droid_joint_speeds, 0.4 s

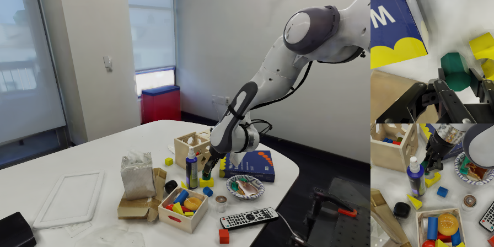R joints -34 62 14 -103 -1 182 -40, 646 -203 39, 37 5 -93, -17 98 -2, 37. Camera 155 523 610, 60 -71 -36, -77 -64 -3

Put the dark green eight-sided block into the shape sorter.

[-0.19, -0.49, 0.15, -0.33, -0.01, -0.19, -0.02, 0.99]
